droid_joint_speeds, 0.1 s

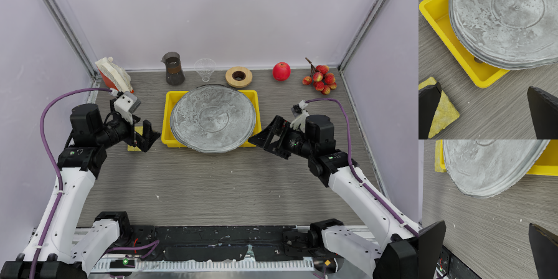R joints 15 62 37 -7 -28 41, 272 -126 166, 60 65 -47, 14 -66 -74, 84. L joints 3 52 44 -21 35 16, 290 230 223, 75 -54 -39, -58 -82 1, 84. Camera -115 2 853, 50 5 -87, 5 -100 -3

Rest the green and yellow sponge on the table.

[-0.04, -0.10, 0.13, -0.03, 0.11, -0.97, 0.00, 0.00, 0.00, 0.00, 0.00, 0.00, 0.00, 0.00]
